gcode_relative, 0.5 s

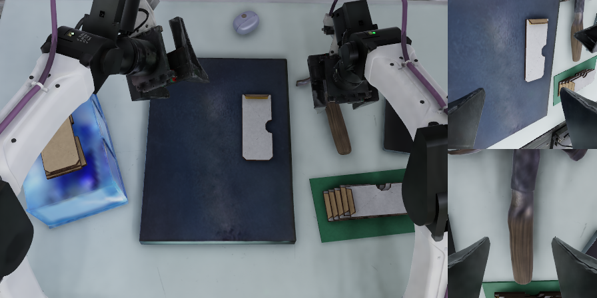R 452 -219 53, 30 1 -96, 12 -99 3, 70. L 421 84 177, 42 -50 -76, 3 -83 56, 84. Camera -4 2 880, 39 1 -92, 2 -100 0

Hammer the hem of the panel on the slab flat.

T1 G91 G1 X-0.2 Y-0.8 Z-2.5 A0.2 B-0.1 C0.2 S69.7
T2 G91 G1 X0.2 Y0.3 Z-0.2
